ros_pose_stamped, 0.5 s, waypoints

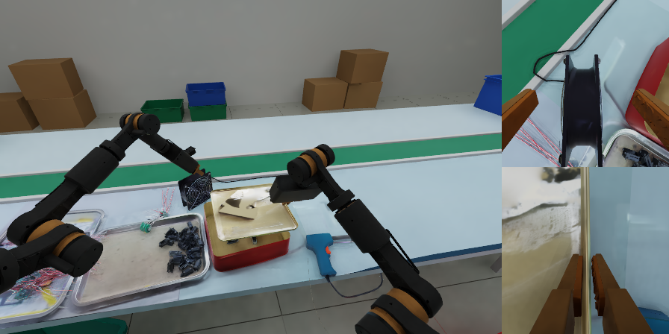R 635 -102 112, 44 18 -88, 24 -97 -8, 6. L 759 216 156, 44 -39 -81, -67 -74 0, 72. Base. Camera 55 0 628, 83 2 -55, 2 -100 0
right_pose: {position: {x: 0.6350, y: -0.1023, z: 0.1119}, orientation: {x: -0.963, y: -0.111, z: -0.235, w: 0.067}}
right_gripper: {position: 0.0061}
left_pose: {position: {x: 0.7589, y: 0.2163, z: 0.1560}, orientation: {x: 0.887, y: -0.342, z: 0.291, w: 0.110}}
left_gripper: {position: 0.0716}
base: {forward: 0.0000, left: 0.0000, turn_left: 0.000}

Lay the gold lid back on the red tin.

right_pose: {position: {x: 0.6285, y: -0.0751, z: 0.1092}, orientation: {x: -0.959, y: -0.139, z: -0.231, w: 0.083}}
right_gripper: {position: 0.0000}
left_pose: {position: {x: 0.7588, y: 0.2164, z: 0.1560}, orientation: {x: 0.888, y: -0.343, z: 0.286, w: 0.110}}
left_gripper: {position: 0.0720}
